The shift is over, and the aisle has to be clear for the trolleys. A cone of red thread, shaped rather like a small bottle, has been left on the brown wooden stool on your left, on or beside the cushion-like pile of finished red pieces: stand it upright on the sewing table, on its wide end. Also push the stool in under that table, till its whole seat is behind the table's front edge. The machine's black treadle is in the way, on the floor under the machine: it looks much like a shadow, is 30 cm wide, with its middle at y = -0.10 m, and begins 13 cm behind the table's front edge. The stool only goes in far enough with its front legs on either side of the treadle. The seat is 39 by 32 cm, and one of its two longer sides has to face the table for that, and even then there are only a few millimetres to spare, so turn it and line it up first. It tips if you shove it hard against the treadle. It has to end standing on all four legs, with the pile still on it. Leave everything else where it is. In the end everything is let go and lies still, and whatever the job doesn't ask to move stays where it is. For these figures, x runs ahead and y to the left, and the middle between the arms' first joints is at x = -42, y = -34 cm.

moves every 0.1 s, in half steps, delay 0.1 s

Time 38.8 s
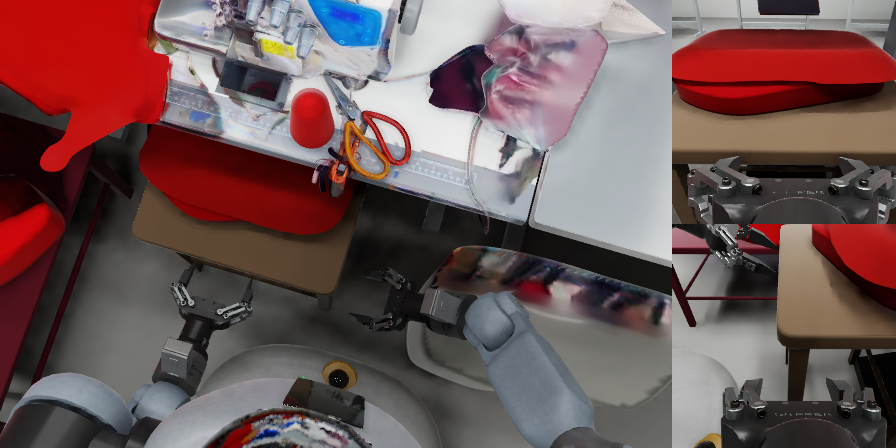C579 R502860286428566521528500596069e580749208 L445853300524547585596500472104e395743193

L508498531
L512494540
L514488550
L517486553
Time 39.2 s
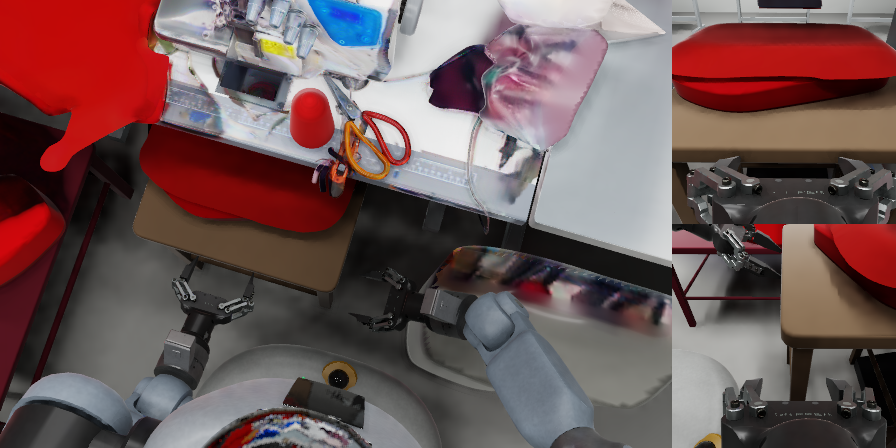C579 R502860286428566521528500596069e580749208 L445855303524549584596501472105e396745195

L517486552
L516488550
L514488548
L514488550
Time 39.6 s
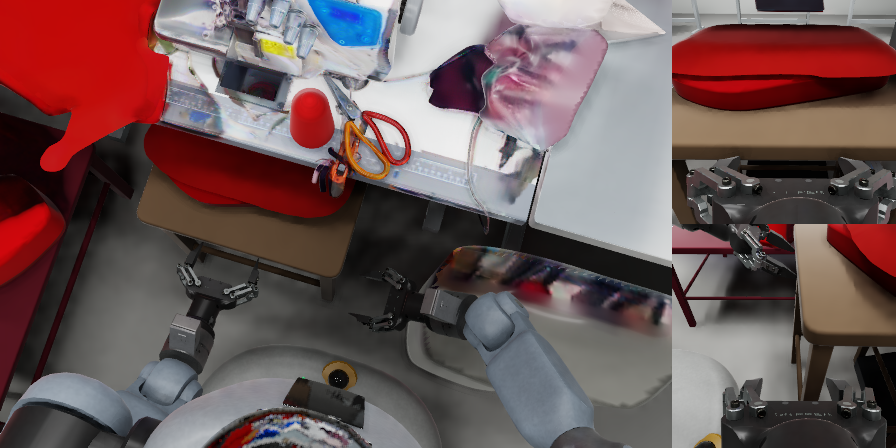C579 R502860286428566521528500596069e580749208 L447855310524549584596501472105e397747199

L514488550e501514531
L514486548e499512531
L514486548
L514486542
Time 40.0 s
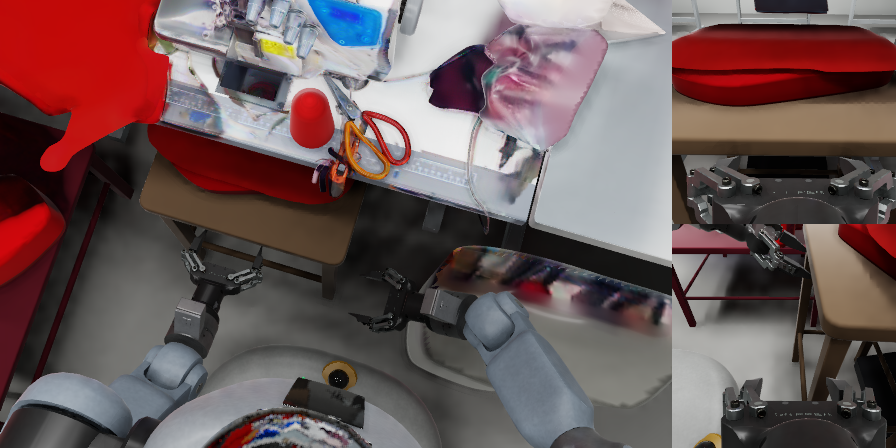C579 R502860286428566521528500596069e580749208 L448855315524549584596500472105e397749203

L513486536
L512486524
L510488516
L510488514
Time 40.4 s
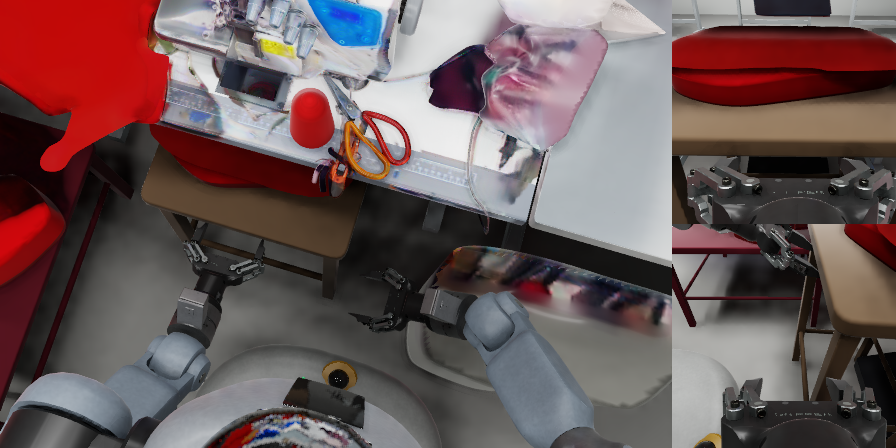C579 R502860286428566521528500596069e580749208 L449855319524549584596501473104e398750205

L510488514
L510486514
L510486514
L509488512
L507490511
L506492507
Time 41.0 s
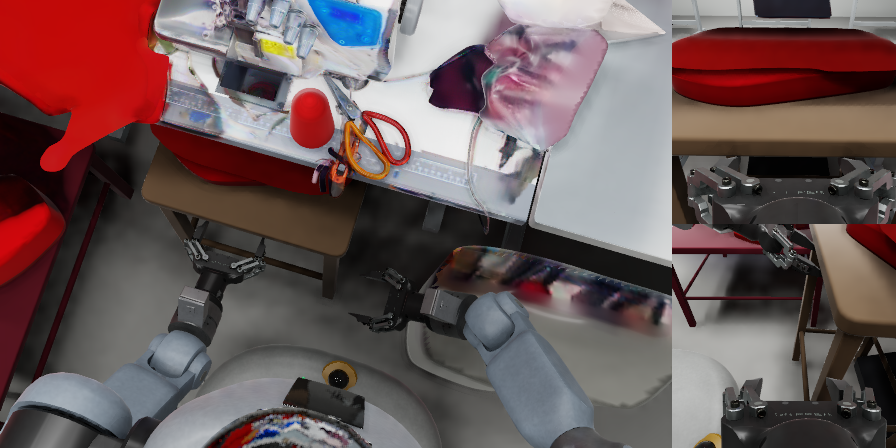C579 R502860286428566521528500596069e580749208 L449854320524548584596501473104e398750205

L503496503
L502498500
hold
hold
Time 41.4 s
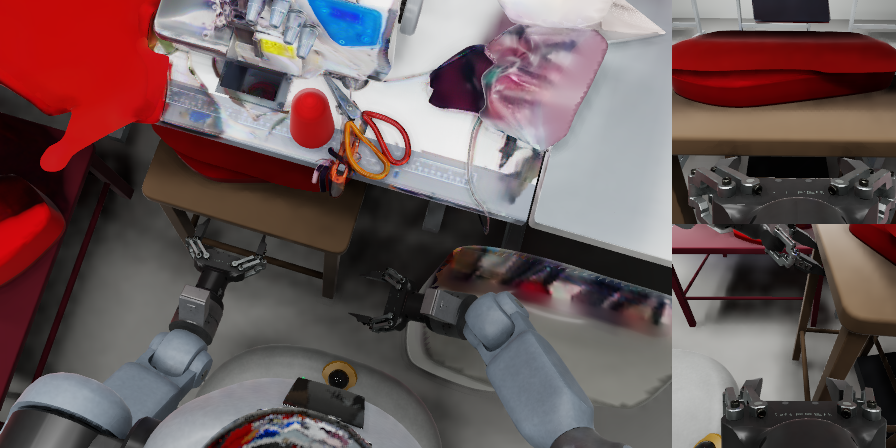C579 R502860286428566521528500596069e580749208 L450853321524547585596501473103e398750205

hold
L497500488500498500460
L494500477500498500460
L485504471498498500460
L478508468499500502460
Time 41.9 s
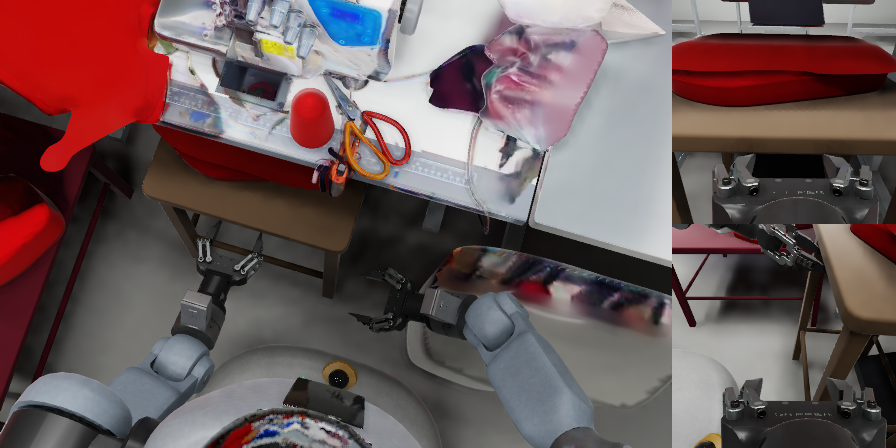C579 R502860286428566521528500596069e580749208 L451852317525547585596499473063e398750203

L478506468499500502460
L479504472499498502460
L479502474500498502464
L479500474500498502477
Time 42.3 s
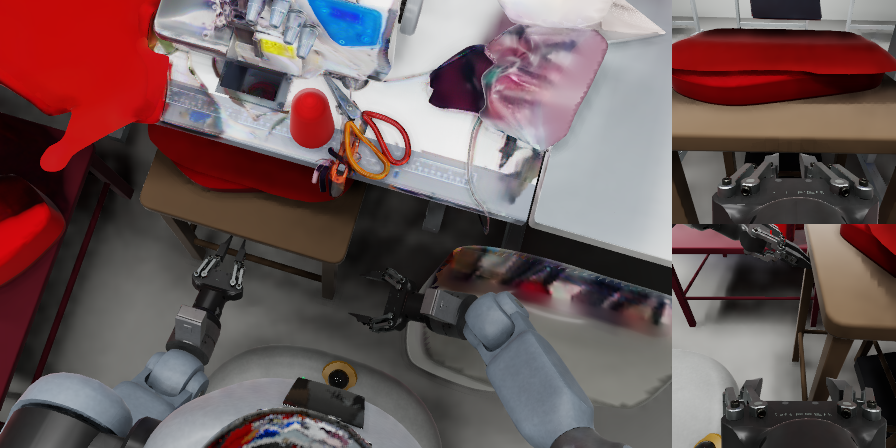C579 R502860286428566521528500596069e580749208 L450853312525547585596499472016e396748200

L479502474500498502492
L478506470
L481504474
L484504477
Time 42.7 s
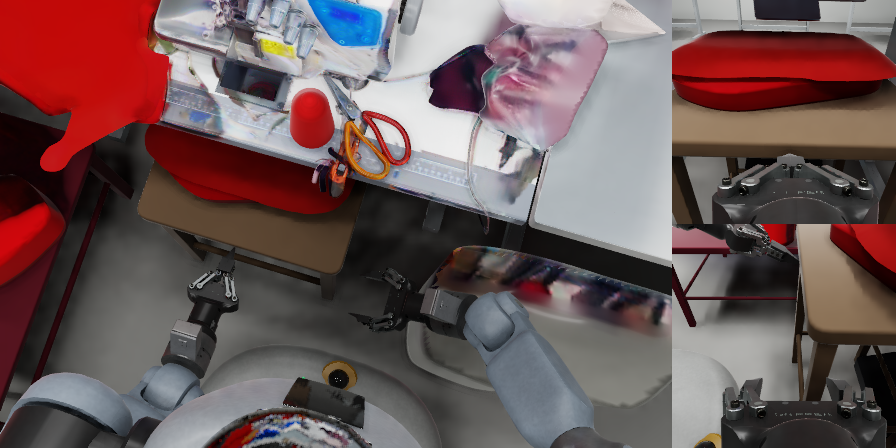C579 R502860286428566521528500596069e580749208 L448853306524547585596499473000e395746198

L488500482
L493496487
L494500483
L492506477
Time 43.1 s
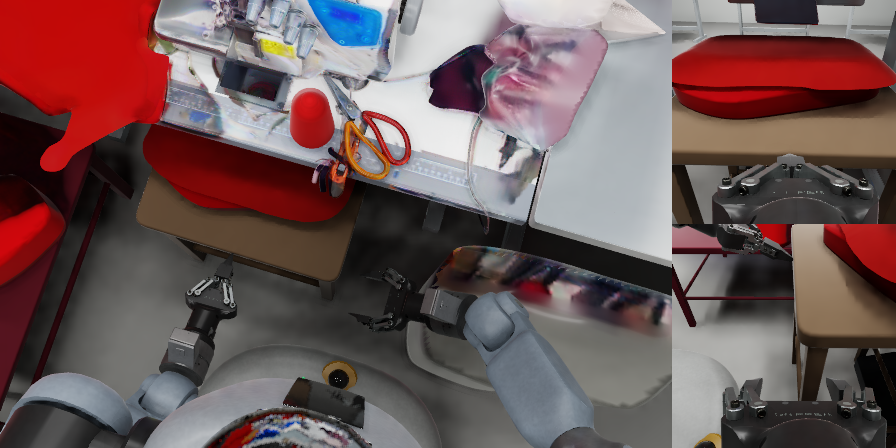C579 R502860286428566521528500596069e580749208 L448851305525545586596499473000e395745196

L491512471495500503500
L490514474495502503500
L491516480495500503500
L489518482495500503500
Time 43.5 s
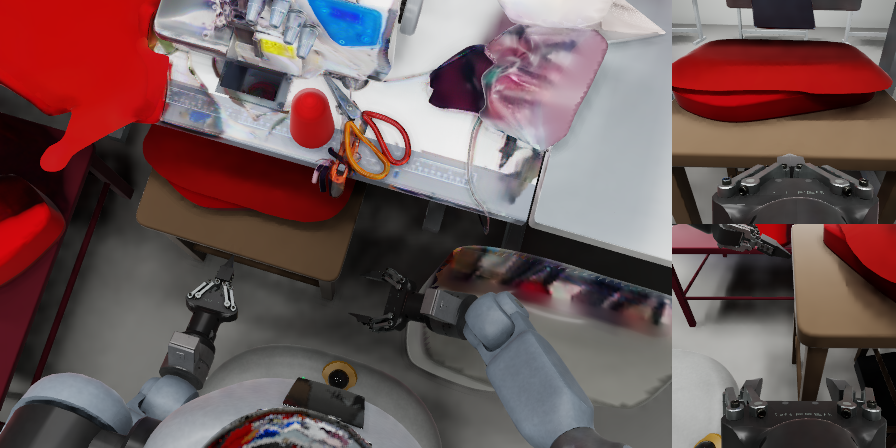C579 R502860286428566521528500596069e580749208 L448849303525545586596499472000e394744195

L489518482495500503500
L489518482495500503500
L489518482495500503500
L490514486
L494508491
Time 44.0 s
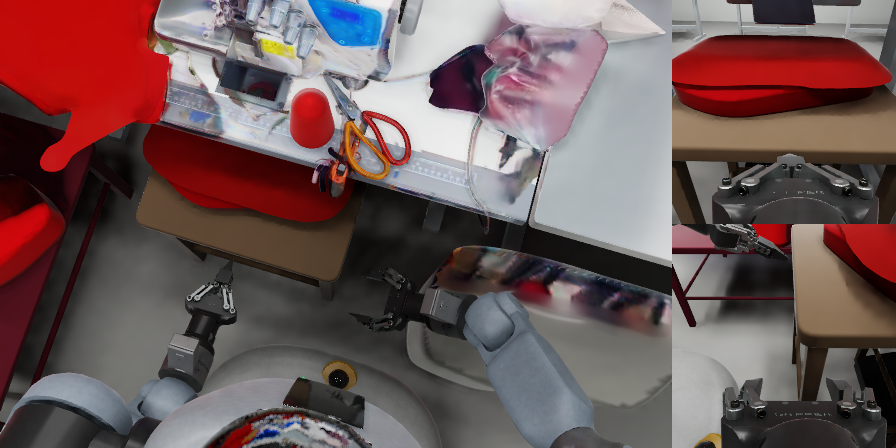C579 R502860286428566521528500596069e580749208 L447851302525546585596500472000e394744194

L495506497
L498504499
hold
hold
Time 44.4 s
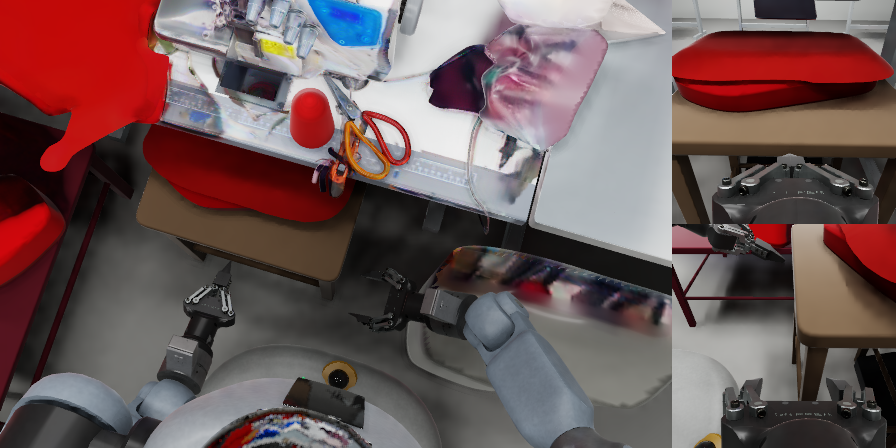C579 R502860286428566521528500596069e580749208 L447852301524547585596500473000e394744194

hold
L507500511
L511502520
L512500524
L508500517
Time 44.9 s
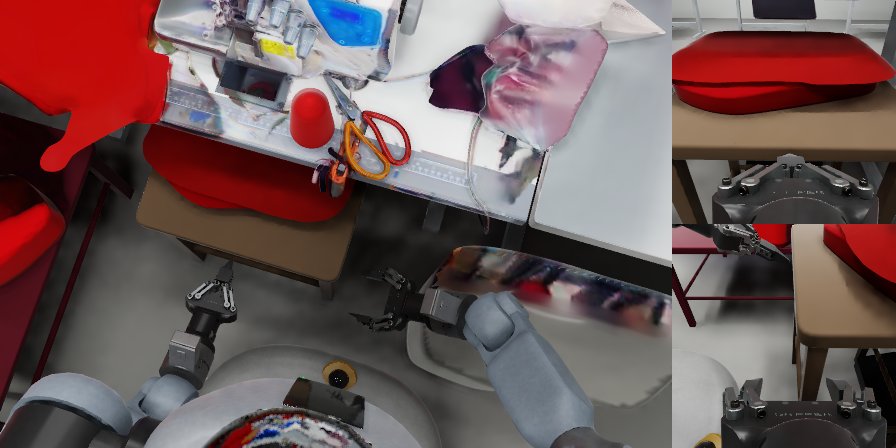C579 R502860286428566521528500596069e580749208 L448852303524547585596500472000e395744195

L506500517
L508498525
L512494532
L514488540
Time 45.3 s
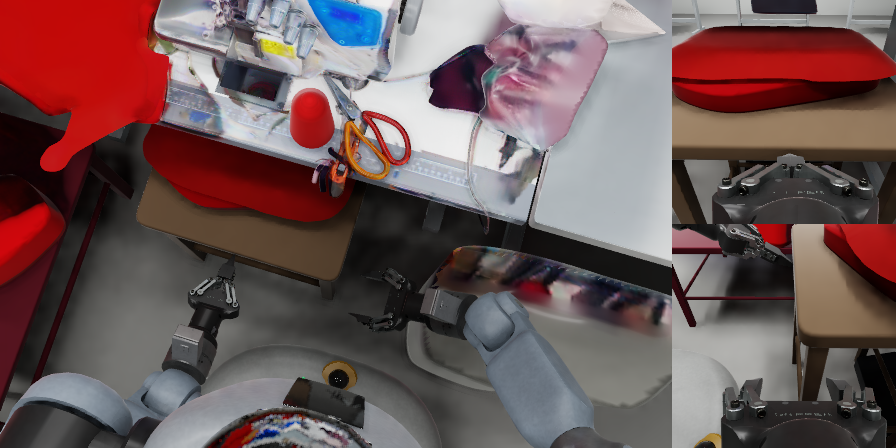C579 R502860286428566521528500596069e580749208 L448853305524549584596501472000e395745197

L513486544
L513486544
L513486544
L511486545
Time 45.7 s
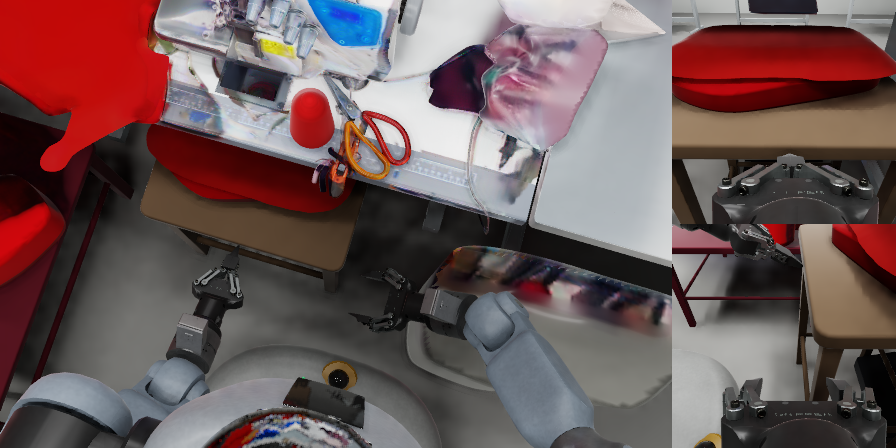C579 R502860286428566521528500596069e580749208 L450854309524549584596501472000e396747199

L509486539e497510523
L508486535e497508521
L507486527
L503486522
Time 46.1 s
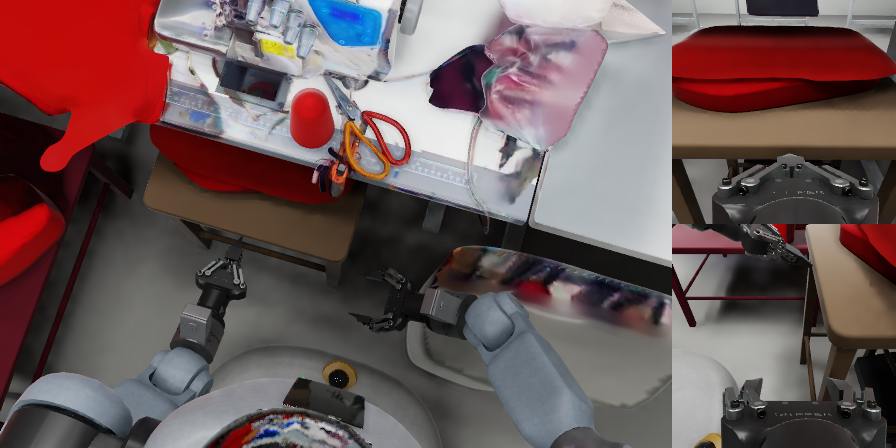C579 R502860286428566521528500596069e580749208 L451854313524549584596500472000e396748202

L502486518
L502486518
L502486518
L502486518
L502486518
L502486518
L502486518
L502486518
L502486518
L502486518
L502486518
L504486524
L505486530
L509486539
L511486545
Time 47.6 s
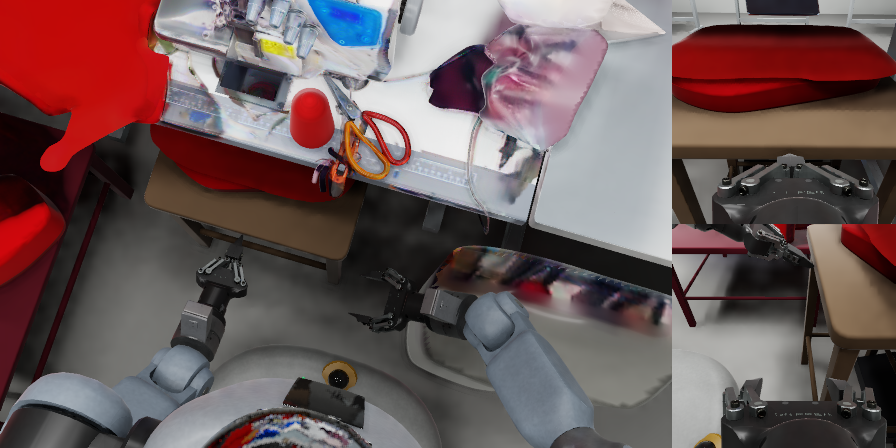C579 R502860286428566521528500596069e580749208 L451854314524549584596500472000e396749203

L511484545
L510486543
L510486543
L511486545
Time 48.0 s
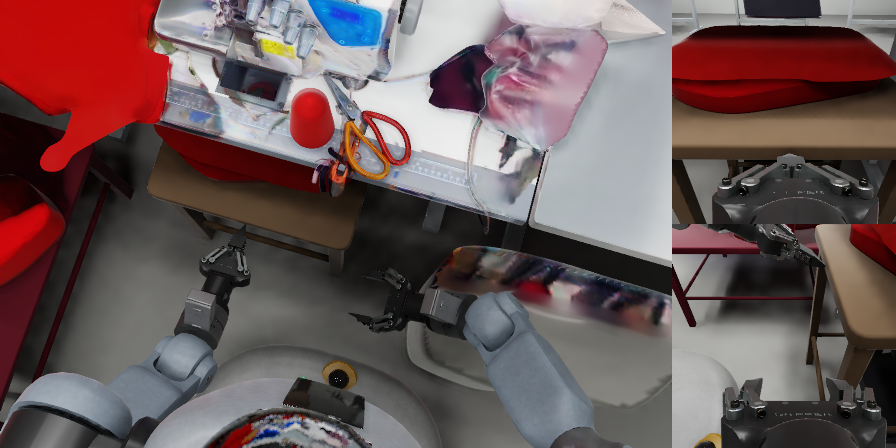C579 R502860286428566521528500596069e580749208 L453854319524549584596501472000e397750205

L511486545
L500500500500500500500
L500500500
L496504493
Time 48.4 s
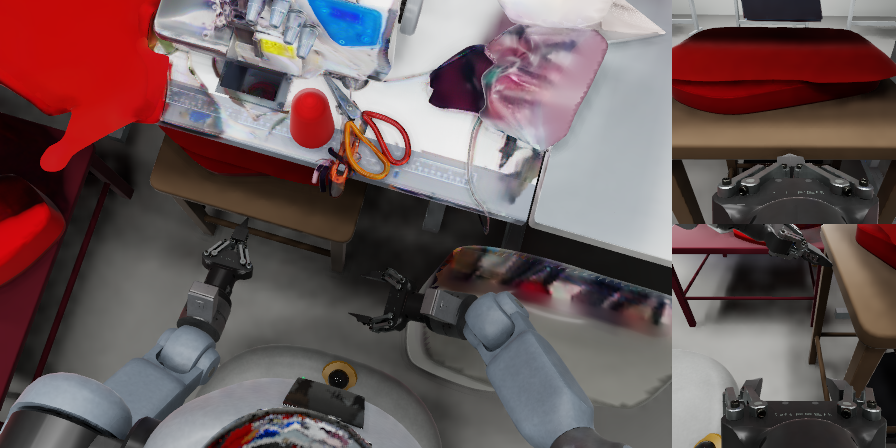C579 R502860286428566521528500596069e580749208 L453854320524549584596500472000e398751207

L499500506
hold
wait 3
L503488503502500500500
L502478501505498497500
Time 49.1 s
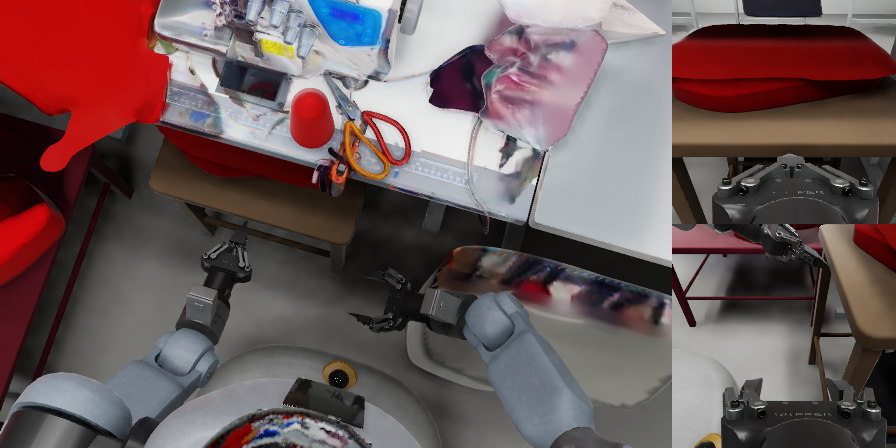C579 R502860286428566521528500596069e580749208 L453854320524549584596500472000e398751206

L503484503
L502494508
L503498514
L503494520
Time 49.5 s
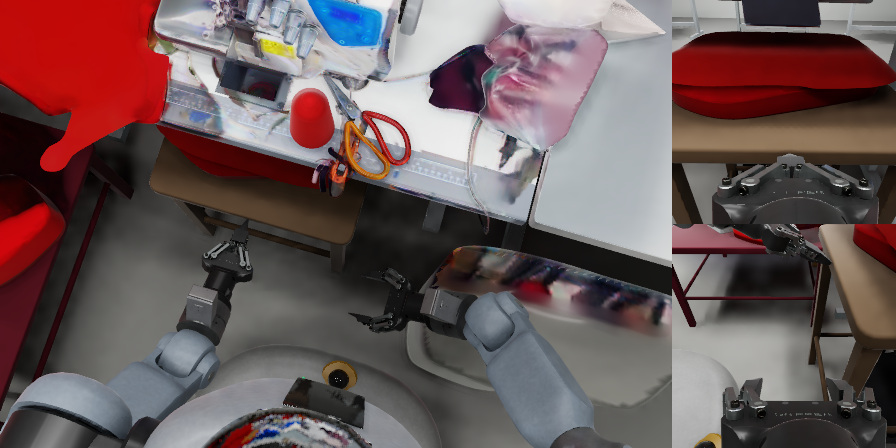C579 R502860286428566521528500596069e580749208 L454852320524548585596500472000e398751206

L506492525
L508488531
L508486533
L508486533
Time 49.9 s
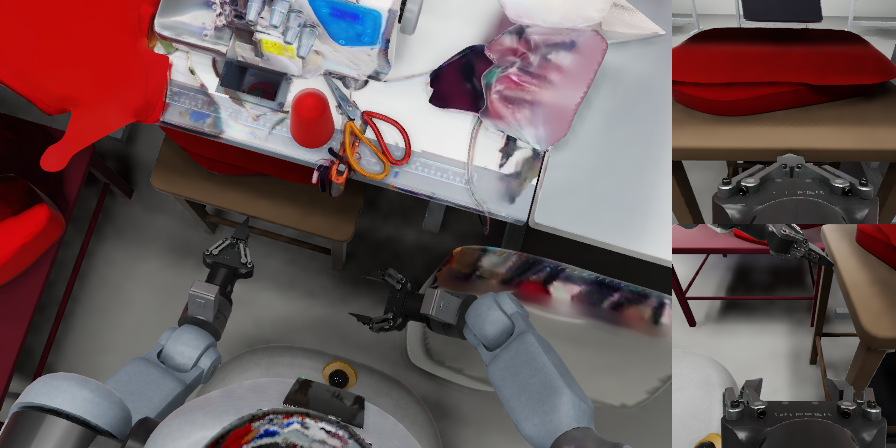C579 R502860286428566521528500596069e580749208 L454853322524549584596500472000e398751207

L508486533
L510486533
L508486533e497506523
L508488533e497506523
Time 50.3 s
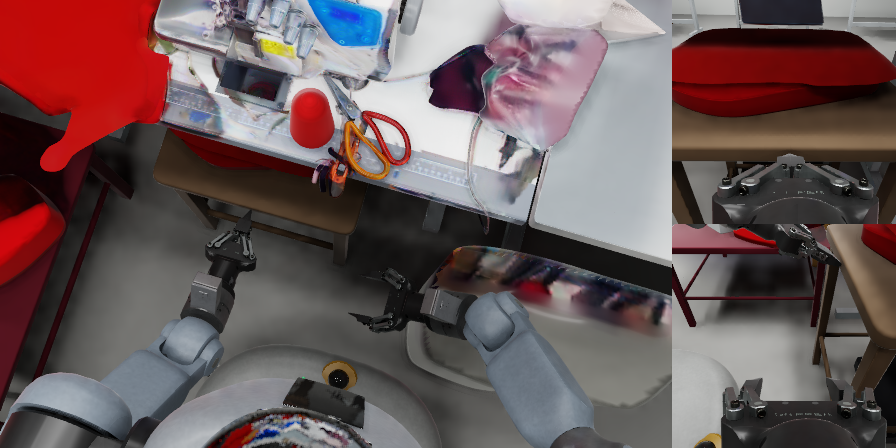C579 R502860286428566521528500596069e580749208 L455853325524549584596500473000e399752209

L508486533
L508486533
L508488531
L508488531
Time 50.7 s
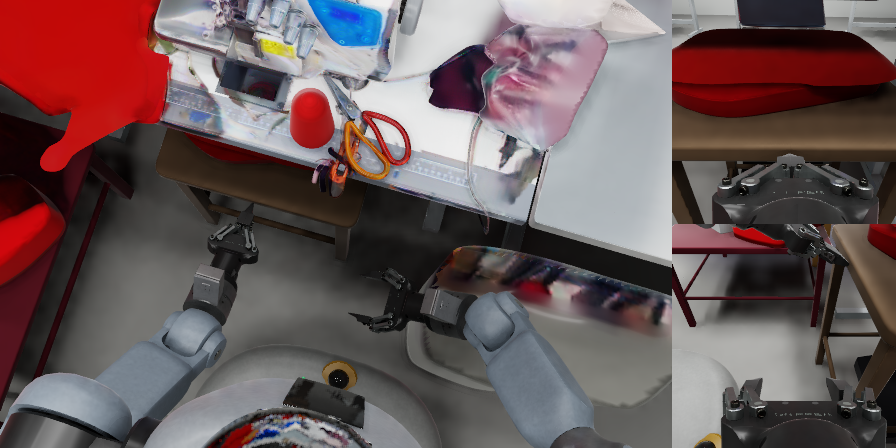C579 R502860286428566521528500596069e580749208 L456853329524549584596500472000e399753212

L509488529
L509488529
L508486523
L505486519
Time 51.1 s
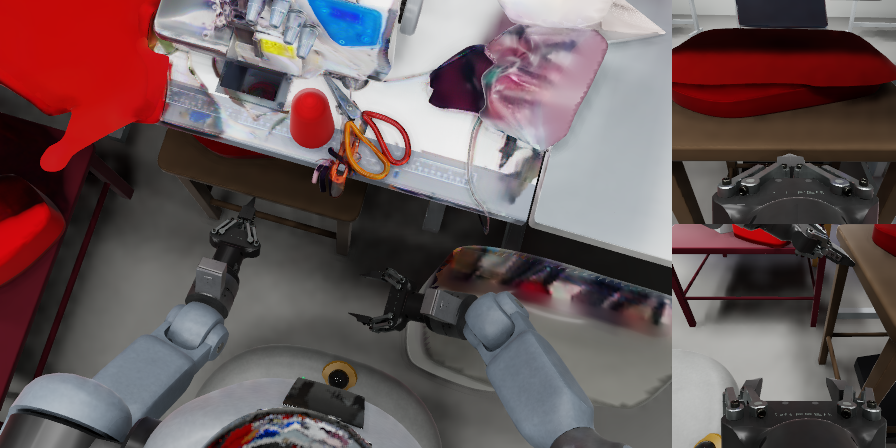C579 R502860286428566521528500596069e580749208 L456853331524549584596500473000e400754214

L504488516
L504488516
L504486516
L503486514
L503486514
L503488514
L503488514
L503488514
L503488514
L503488514
L503488514
L504488517
L505488521
L508488525
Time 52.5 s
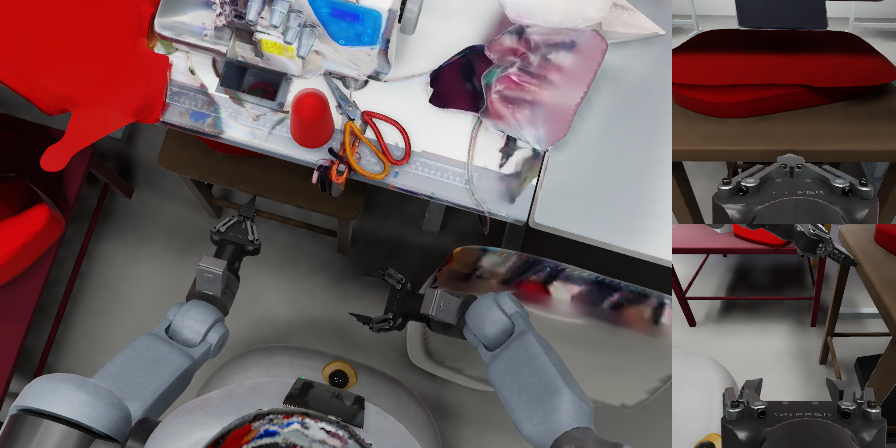C579 R502860286428566521528500596069e580749208 L457853332524548584596500473000e400754214

L508490525
L506492525
L506492523
L506492523
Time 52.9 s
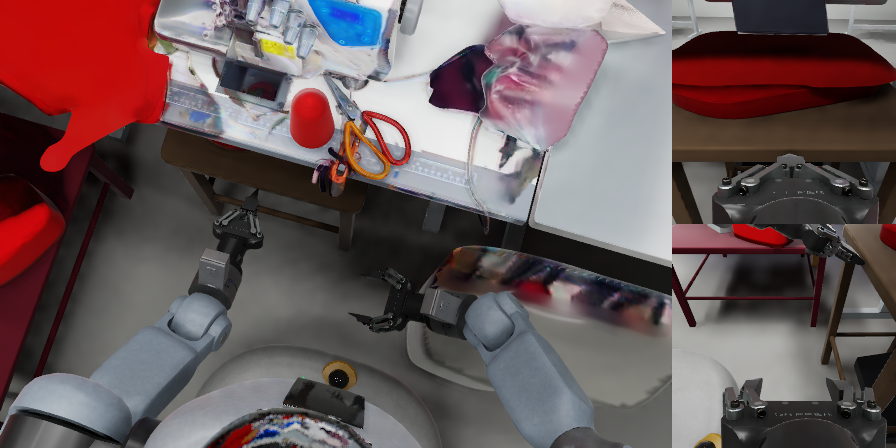C579 R502860286428566521528500596069e580749208 L458852335524548584596500472000e401755216

L506492523
L506492525
L506492525
L506492525
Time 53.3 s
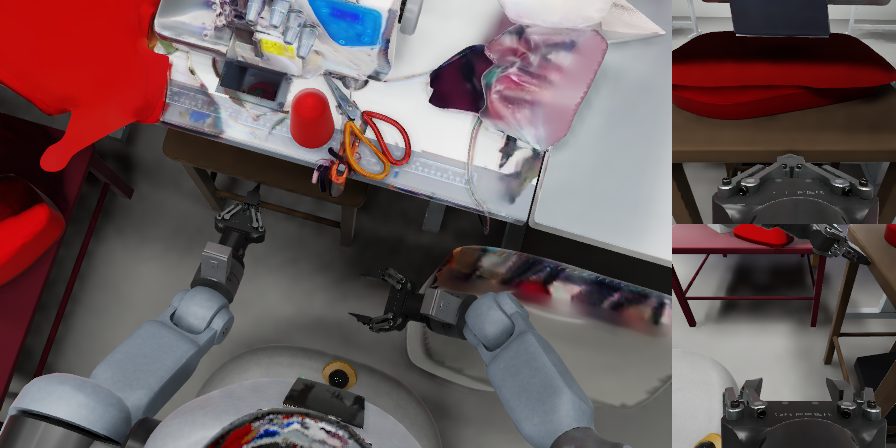C579 R502860286428566521528500596069e580749208 L459852338524548584596500472000e402755218

L504494524e497502521
L504492524e497502521
L506490525
L506490525
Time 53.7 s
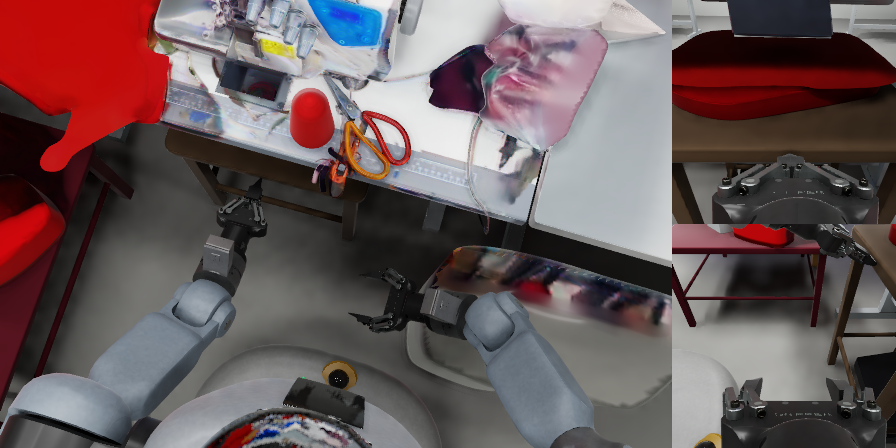C579 R502860286428566521528500596069e580749208 L459852340524548584596500473000e402756221

L506492525
L505492521
L507492519
L506492515
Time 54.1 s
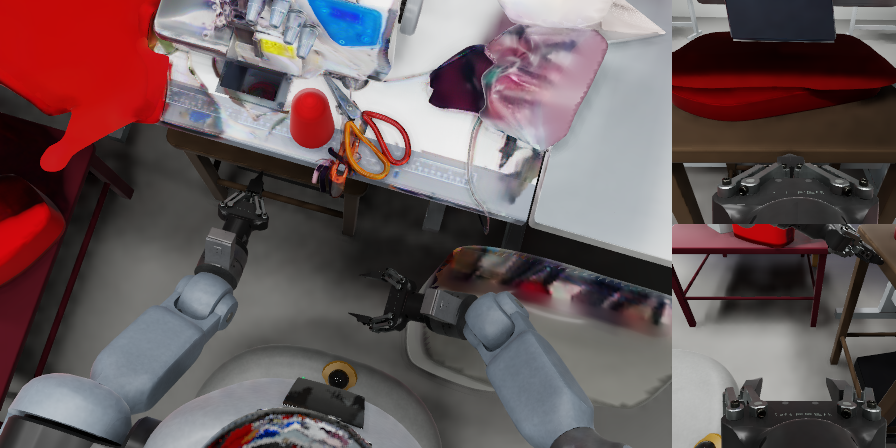C579 R502860286428566521528500596069e580749208 L460852343524548584596500473000e403757223

L505494511
L502492510
L502492510
L504492509
L504492509
L502492508
L502492508
L504492509
L504492509
L502492508
L502492508
L504492509
L497486486502500500540
L489478464502500500540
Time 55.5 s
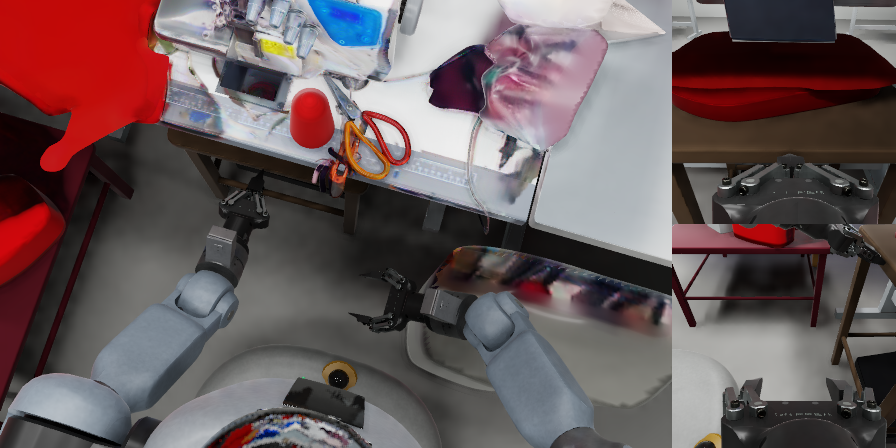C579 R502860286428566521528500596069e580749208 L460852344524548585596500473004e402756222

L480474433500500500540
L475480412498500500540
L478480417500500500540
L482480426500500500540
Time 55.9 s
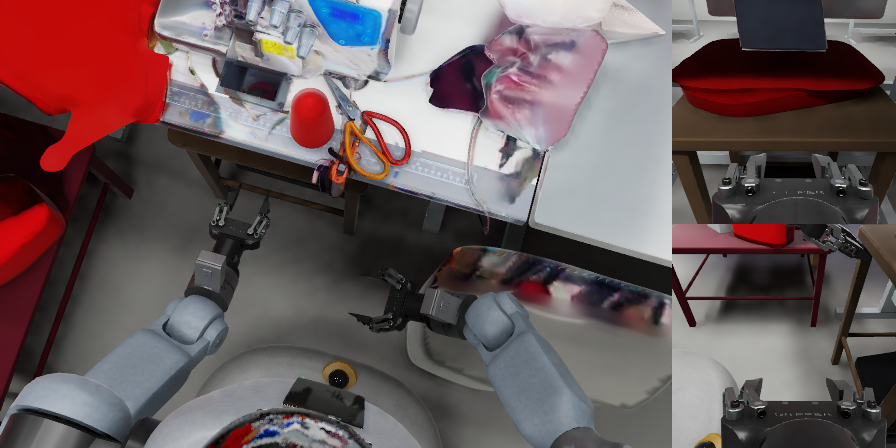C579 R502860286428566521528500596069e580749208 L456846330524547585596500473067e396751213

L484486442498500500536
L487490454498500500523
L490494478500500500511
L495500489
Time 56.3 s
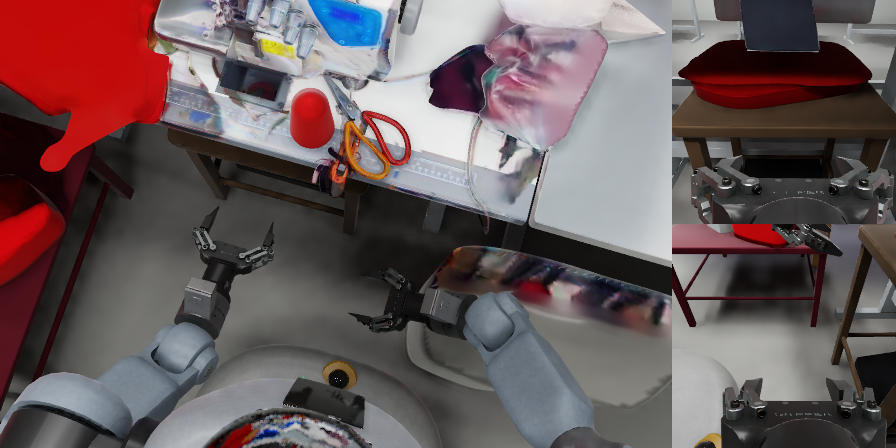C579 R502860286428566521528500596069e580749208 L454843322524547585596500473103e392748207

L497502495
L497504495
L497504495
L499504494
L499502496
hold
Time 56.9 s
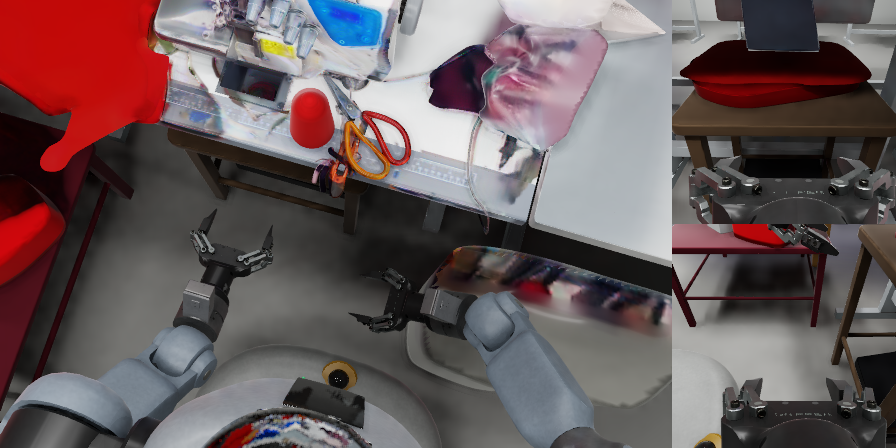C579 R502860286428566521528500596069e580749208 L454843321524547585596500473103e391747206

hold
hold
hold
hold
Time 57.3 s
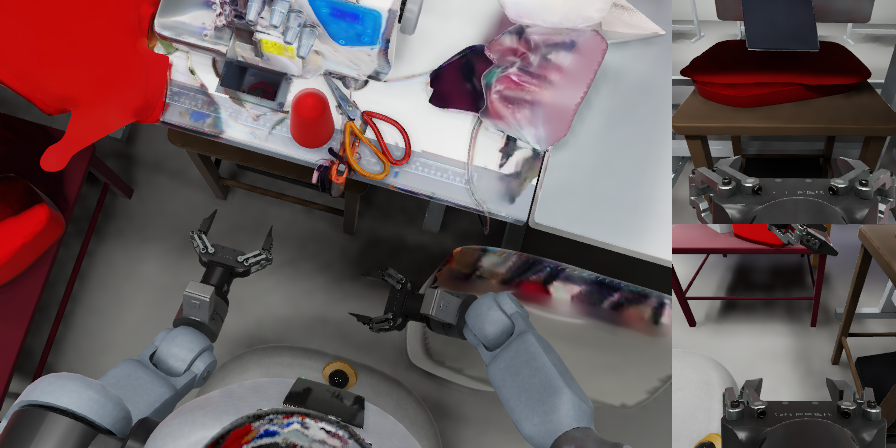C579 R502860286428566521528500596069e580749208 L454844321524547585596500473103e391747206

hold
hold
hold
hold
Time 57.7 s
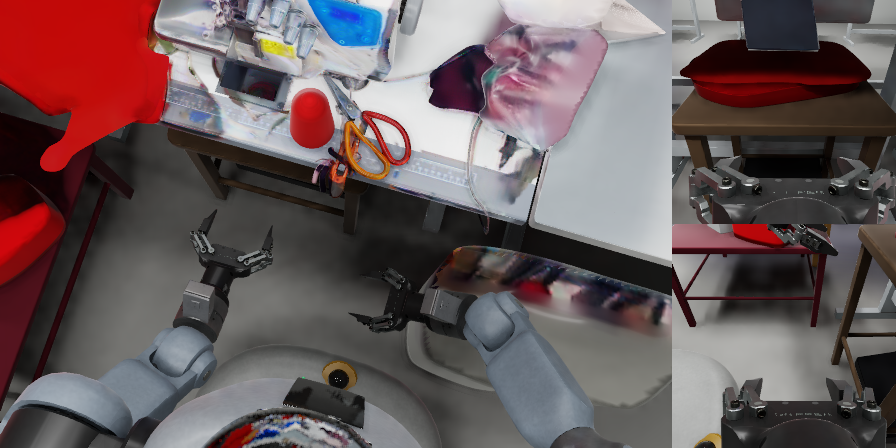C579 R502860286428566521528500596069e580749208 L454843321524547585596500473103e391747206

hold
hold
hold
hold
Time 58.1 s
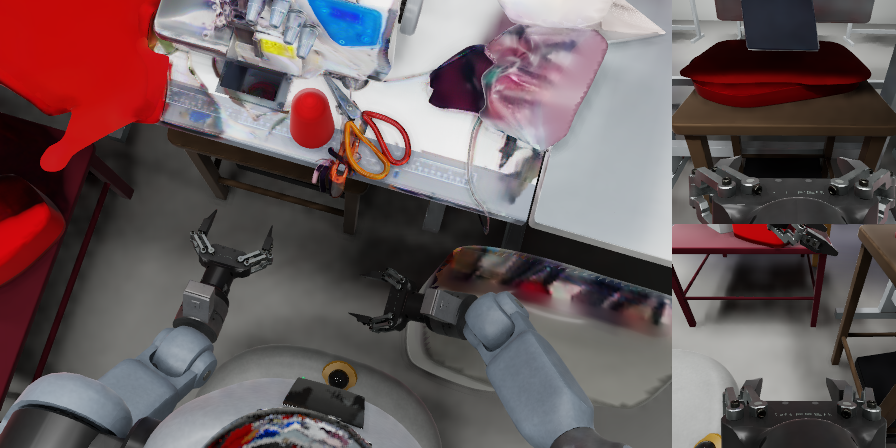C579 R502860286428566521528500596069e580749208 L454843321524547585596500473103e391747206

done
